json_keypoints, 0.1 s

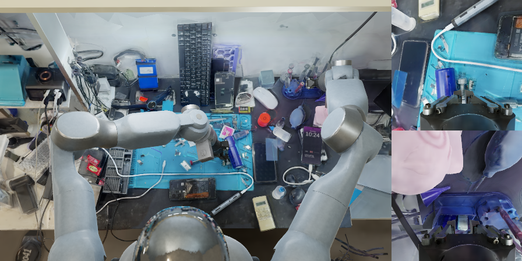R 709 -483 40, 45 0 -89, -1 100 0, 26. L 417 -144 13, -6 -42 -90, -16 90 -41, 7. Camera 14 -15 1269, 38 -1 -93, -1 -100 1
{"right": {"points": [655.5, -483.2, 147.1, 709.6, -505.7, 39.9, 709.0, -459.7, 39.8]}, "left": {"points": [424.8, -92.8, 121.0, 415.1, -131.5, 7.0, 419.5, -155.7, 18.0]}}

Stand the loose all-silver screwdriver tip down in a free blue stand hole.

{"right": {"points": [655.6, -483.1, 147.2, 709.7, -509.0, 39.9, 708.9, -456.2, 39.8]}, "left": {"points": [425.0, -93.0, 121.2, 415.9, -134.7, 8.6, 419.2, -152.7, 16.8]}}
